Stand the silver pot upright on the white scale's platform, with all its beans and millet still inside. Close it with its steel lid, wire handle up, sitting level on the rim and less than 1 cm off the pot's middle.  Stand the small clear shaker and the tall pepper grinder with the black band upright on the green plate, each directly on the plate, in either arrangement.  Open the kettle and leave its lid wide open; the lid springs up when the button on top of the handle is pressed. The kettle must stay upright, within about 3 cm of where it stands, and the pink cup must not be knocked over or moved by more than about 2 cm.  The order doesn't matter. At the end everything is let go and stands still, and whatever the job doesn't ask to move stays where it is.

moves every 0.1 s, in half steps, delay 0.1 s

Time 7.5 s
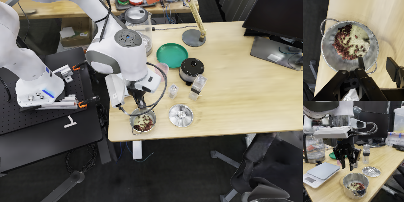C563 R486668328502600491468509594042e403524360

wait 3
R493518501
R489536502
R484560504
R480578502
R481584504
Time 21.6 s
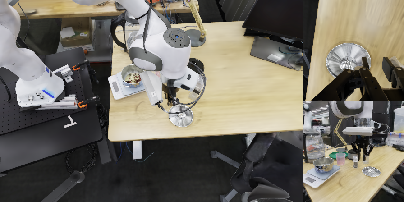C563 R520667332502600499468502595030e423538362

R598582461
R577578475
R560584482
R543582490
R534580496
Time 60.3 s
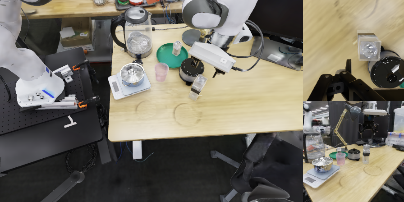C563 R553642354500600500418500558078e436551363

hold
hold
hold
hold
hold
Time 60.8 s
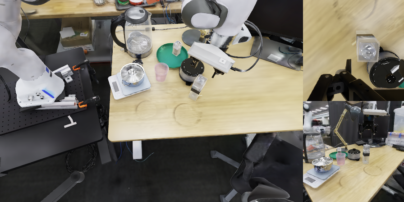C563 R552642354499600500418499558078e435551364

hold
R503516497
R503534497
R503556497499502499500
R504574496
R507586496
R510592496
R514586498
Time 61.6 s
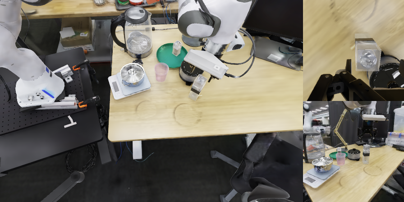C563 R550653353499600500419499558078e436552364

R517578498
R517562498
R517548498
R517532498
R517520498
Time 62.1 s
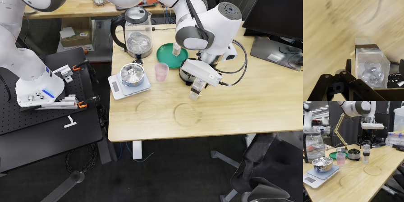C563 R550663353498600499419499558078e438555364

R517514498502502496460
R517512498502502496460
R516514499502502496460
R513514499501502499460
R508512500501502499460
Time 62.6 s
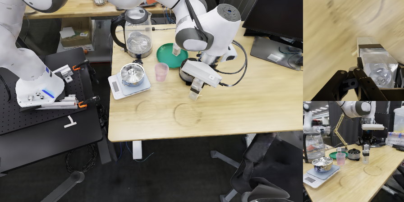C563 R551663353500600499419500558045e439555364

R508512500501502499460
R508512500501502499460
R508512500
R508512500
R508512500
R508512500
R508502500
R508494500
R508474500
R508456500
R508434500
R507414502
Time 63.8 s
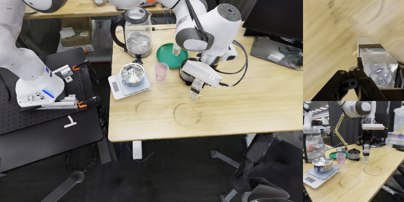C563 R552662353501600499419501558045e439555364

R500422503
R493436504
R489454502
R487466501
R487470501
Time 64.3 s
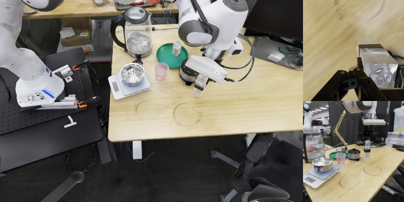C563 R554656353502600499419502558045e438554363

R487470501
R490472501
R493476501
R494486500
R497496500
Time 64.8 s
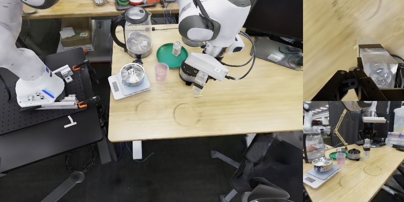C563 R552651353501600500419500558045e437553363

R497504500
R499508501
R499508501
R499508501
R500506500
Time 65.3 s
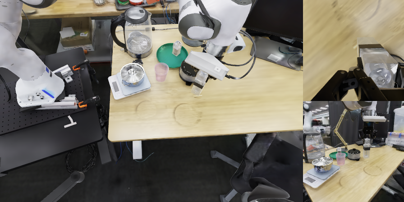C563 R552651353500600500419500559045e437552363

R501506501
R503504500
R503502500
R504502499
R504502499
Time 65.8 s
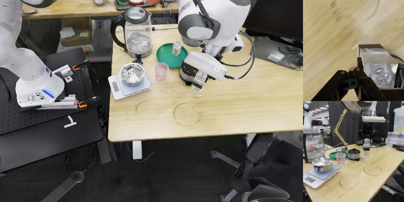C563 R552652353500600500419500559045e437552364

R504502499
R504502499
R504502499
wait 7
R491488514
R481476529500502500490
R469462548
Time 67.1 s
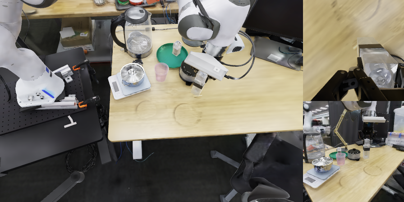C563 R552652354500600500419501559045e436551364

R454448562501504501490
R441438569501504501490
R432434568500506503490
R425438567500506503490
R424444565497506503490
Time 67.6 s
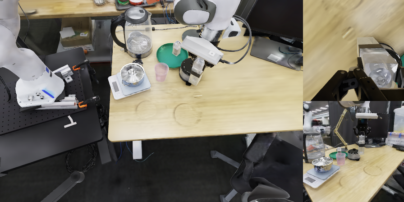C563 R548644368501600501421500562045e431546368

R423458567497506503490
R424468568497508503490
R428480570497508503490
R432488571497506500490
R436496573497504500490
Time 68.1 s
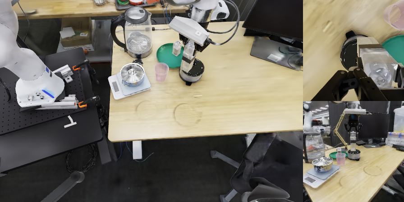C563 R538640383500600501425499566045e424539373

R439500573497504500490
R439502573
R441502574497504500490
R442506573
R444510572497504500490
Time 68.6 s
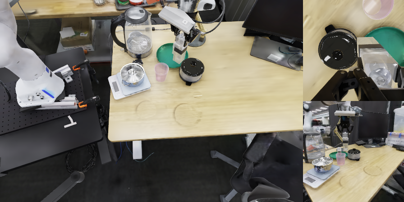C563 R530643398499600501427499569045e420536377

R447524566499504499490
R451536559499506499490
R462526535
R470532517
R479536506497502500490
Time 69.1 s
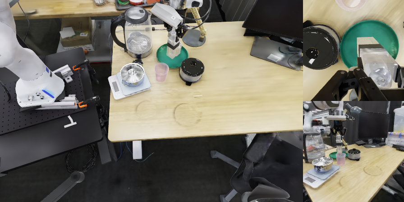C563 R524650410500600501430499571045e419536381

R486540502
R489532502
R493532504
R496528504
R497526503
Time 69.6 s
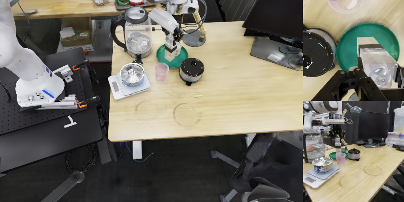C563 R523657410499600500431499572045e420537382

R496524501
R496522501
R496516501
R494514503
R494514503
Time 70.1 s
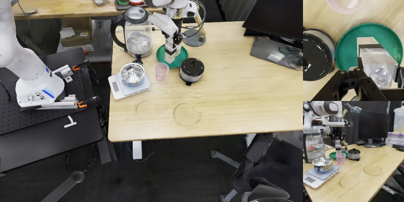C563 R523660410499600500431500572045e421539382

R494514503
R494510503
R494506503
R494502503
R494500503
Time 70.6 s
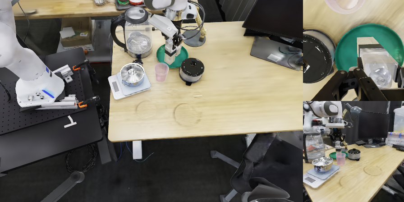C563 R523662410500600500431500572045e422539383

R496500501
hold
R497498497
R499498496
R499498496
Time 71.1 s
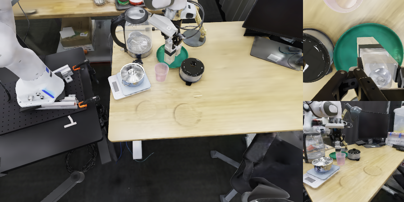C563 R522662411500600500430500572045e422539383

R499498496
R499498496
R497498497
R497498497
hold
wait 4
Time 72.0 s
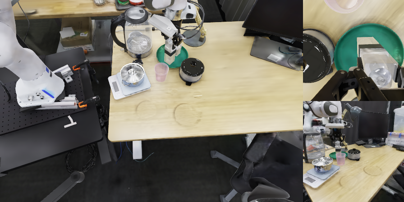C563 R522662410500600500430500572045e422539382

hold
hold
hold
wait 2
R501498501500502500524
R501498501500502500524
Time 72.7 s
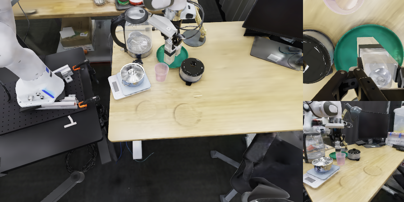C563 R522662410500600500430500572049e421539382

R501498501500502500524
R501500501500500500517
hold
R497506500
R497506500
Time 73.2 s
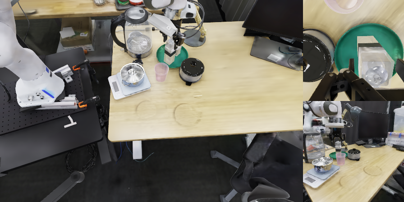C563 R522661410500600500431500572069e421539382

R497506500
R500504500
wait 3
R501480501
R501458501
R501430501
R501406501
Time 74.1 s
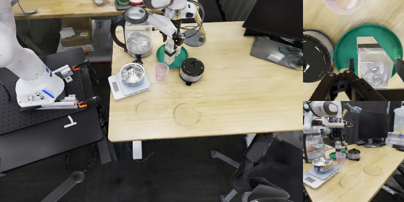C563 R522659410500600500431500572069e420537381

R499390501502504496500
R497386500502508493500
R482394501505514490500
R465402503505518487500
R440416506506520486475
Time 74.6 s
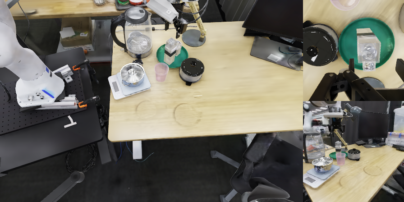C563 R521639412505600503436501577069e410530378

R423424509506520486475
R412436511508518485476
R406444511508516485492
R402452509508514485500
R401458511506514486500
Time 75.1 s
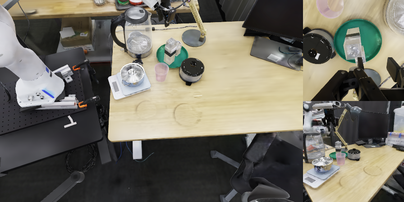C563 R509629415512599506444502583044e396523374

R398462513506514486500
R398464516506514486500
R398468516508514485500
R398470516506514483500
R399474515508514482500
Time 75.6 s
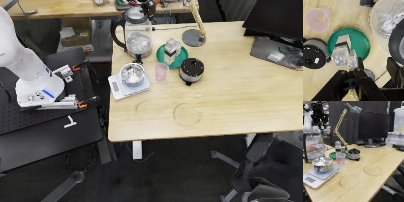C563 R492624418519598507452503588044e379518367

R398476516508516482500
R398480516509516483500
R399484515509518481500
R400492513509516481500
R400498513509516481500
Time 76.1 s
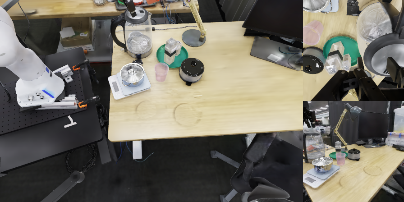C563 R474623422528596509462503592044e362517361

R402502512508516482500
R409500508506514483500
R435494503506510486500
R448492502506510486500
R457490501506510486500
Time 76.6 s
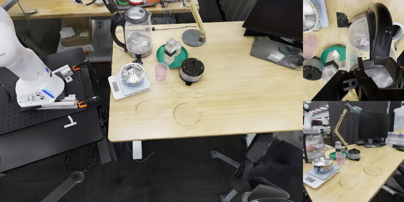C563 R458626425535593509469502595044e348520356

R462492506505510487500
R464490506505508487500
R474488505505506490500
R479486503505504490500
R481484504505504490500
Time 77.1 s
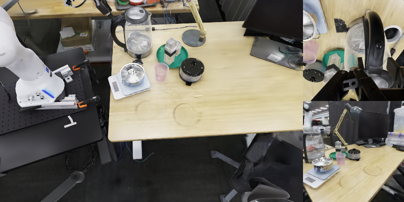C563 R452628425539592508474502597044e341522354

R481484506505504490500
R480484508506504489500
R480486508506504489500
R483486508506504492500
R487484507504502493500
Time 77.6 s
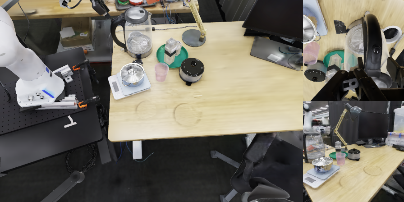C563 R449628426541591508476502597044e338524353

R493482507504502493500
R496482507506502495500
R497482508506502495500
R498482507504500496500
R497484506
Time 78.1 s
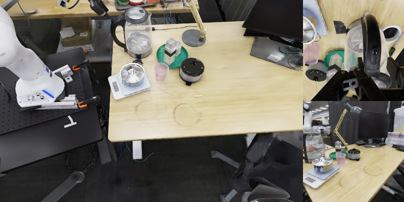C563 R448627426542590509477501597044e336525353

R496490504
R496496501
hold
hold
hold
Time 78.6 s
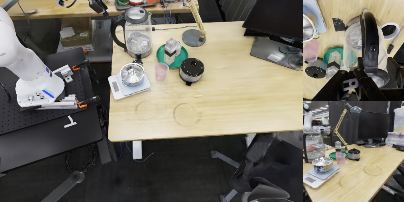C563 R448626426544589510477501597044e334526352

hold
hold
R501506504500500500460
R503512506500502500460
R504516507500502500460
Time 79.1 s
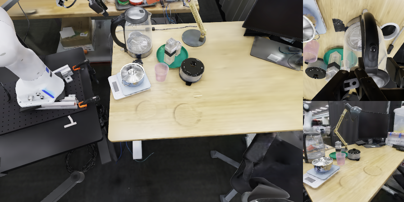C563 R447626427544589510477500597018e334526352

R507520507500502500474
R511524506500504500490
R513524505
R515528505
R518530508
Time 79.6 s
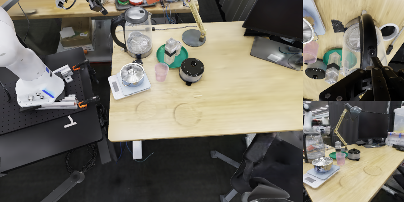C563 R447628427545589510478500598000e334525353

R518530508498504504500
R519532509498506504500
R519532509498506504500
R521530511
R522528512
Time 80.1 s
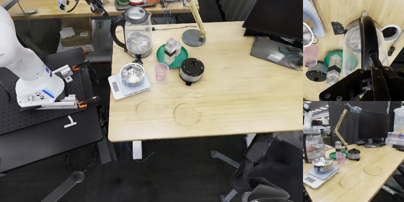C563 R447631427545589509480500598000e336524356

R524528511
R524528511
R524528511
R524528511
R524526511
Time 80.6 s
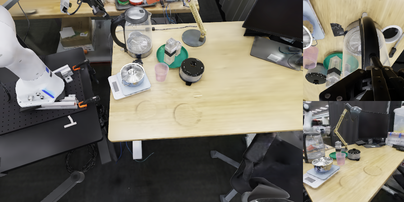C563 R448634428544589509481500598000e338523359

R524526511
R525524509
R525524512
R525524512
R525524512
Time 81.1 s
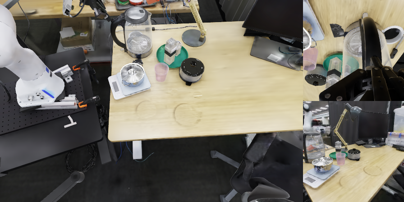C563 R450637428545589509481500598000e341522362

R525524512
R524524514
R524524514
R525526515
R526528514
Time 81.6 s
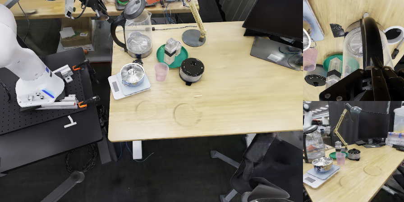C563 R450639428545589508481500598000e342522364

R526530514
R519524512
R500500500500500500500
R500500500
hold
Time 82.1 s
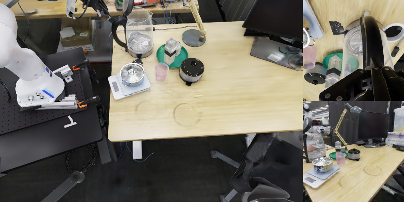C563 R452638428546588509481500598000e343521366

hold
hold
hold
R494488497
R487476495
R476450492
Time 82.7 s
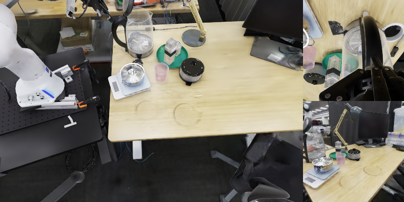C563 R451638429546588509481499598000e342522363

R468430492
R464398490499500499540
R462374492500500497540
R469362493500498497540
R475362493500496497540
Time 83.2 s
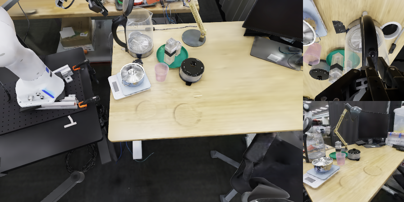C563 R446623427546588507483500599027e332527351

R485402495500494500540
R492444500500494500540
R497478503500494503537
R498496504498494504525
R500500506497494506512
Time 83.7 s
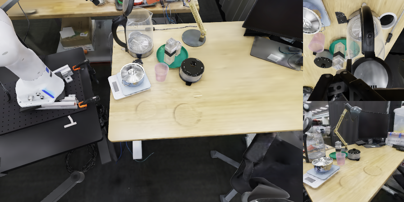C563 R444611426549587508483500599089e324533343

R500500506497494506500
R501498504498496504500
R504496504
R506496503
R507498502
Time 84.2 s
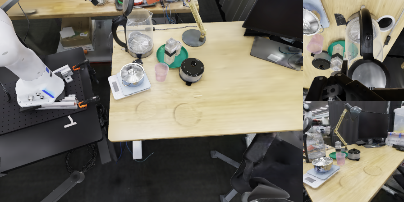C563 R443611427547588509481500598089e324533343

R506500500
R506502500
R504504502
R503504503
R501502504
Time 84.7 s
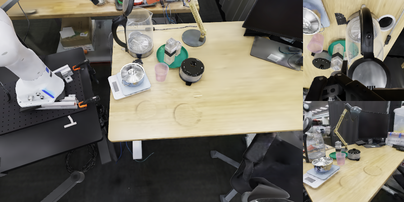C563 R444610426547588509481500598089e324533344

hold
hold
hold
hold
hold
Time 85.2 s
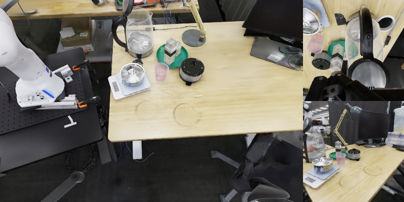C563 R444611427546588508481501598089e325532344

hold
hold
hold
hold
hold
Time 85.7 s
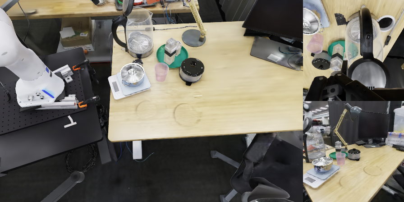C563 R444611427546588508481501598089e325532344

hold
hold
hold
hold
hold
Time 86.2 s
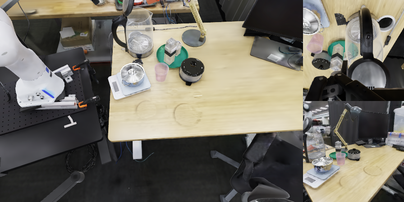C563 R444611427546588508481501598089e325532344

done
